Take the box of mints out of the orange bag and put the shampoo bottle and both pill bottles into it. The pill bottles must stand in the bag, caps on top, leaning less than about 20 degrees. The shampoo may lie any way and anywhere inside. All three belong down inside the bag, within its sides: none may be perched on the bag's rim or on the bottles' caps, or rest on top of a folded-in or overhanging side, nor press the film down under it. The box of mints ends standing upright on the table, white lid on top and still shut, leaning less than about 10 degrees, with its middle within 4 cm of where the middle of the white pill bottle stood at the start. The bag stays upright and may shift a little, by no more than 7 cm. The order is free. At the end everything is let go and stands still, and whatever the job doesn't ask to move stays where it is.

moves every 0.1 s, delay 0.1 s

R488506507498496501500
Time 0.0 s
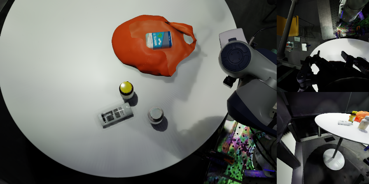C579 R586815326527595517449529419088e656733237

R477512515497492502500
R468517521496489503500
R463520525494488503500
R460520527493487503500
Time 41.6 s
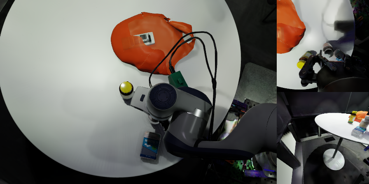C579 R522851294501600500539500408074e619727257

R492507502
R492506502
R493506502500500501460
R493506503500500501460
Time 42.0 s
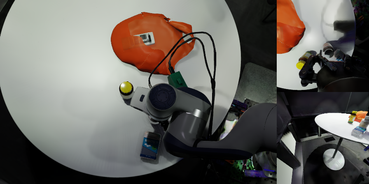C579 R522852294501600500539500408070e618727258

R494505502500500501460
R495504502500500500460
R496502502500500500460
R497500501500500500460
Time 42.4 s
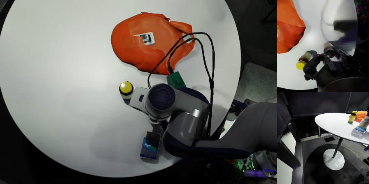C579 R521853295500600500539500408040e617727258

R498499501500500500460
R499499501500500500460
R499499501500500500460
hold
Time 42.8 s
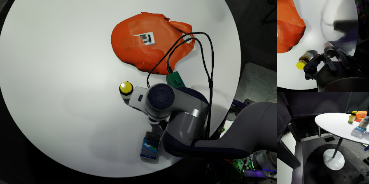C579 R520853295500600500539500408040e616727258

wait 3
R501477501500499500490
R501455501500497500490
R503435507500496499490
R507422512500494500490
R512422525499492500490
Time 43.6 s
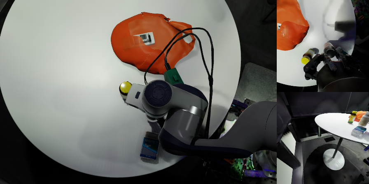C579 R518844297501600501540501408040e619727258

R516429535499491500490
R517448541499491500490
R516464543499492500490
R515476542499492499490
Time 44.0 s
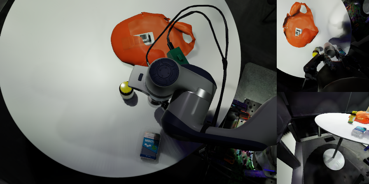C579 R522823309499600502545502411040e626726256

R514486542498492499490
R512491543498493499490
R511495545498493499490
R510498546498493498490
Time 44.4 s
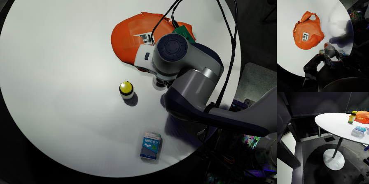C579 R526820323499600502548502412040e625726259

R510499546498493498490
R509500546498493498490
R508500546498493499490
R508500546498493499490
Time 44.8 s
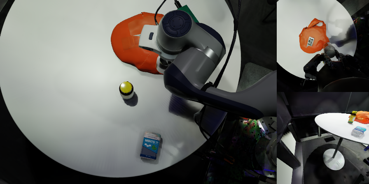C579 R529821337500600502551502414040e621727263

R508500544498493499490
R505499532498494499490
R504499526498494500490
R502498521498494500490
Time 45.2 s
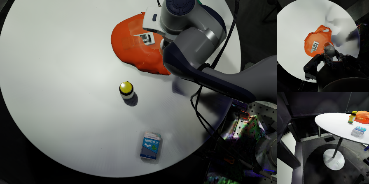C579 R532822349500600502553502415040e617727267

R502497518498495500490
R502497516497495500490
R502497513497495500490
R502497511497496501490
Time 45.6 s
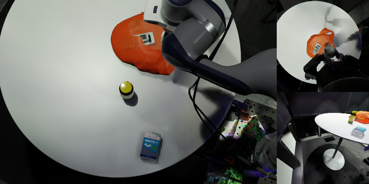C579 R533822355501600503555502416040e614728270

R501497508497496501490
R501497507497496501490
R501497506497496501490
R501497506497496501490
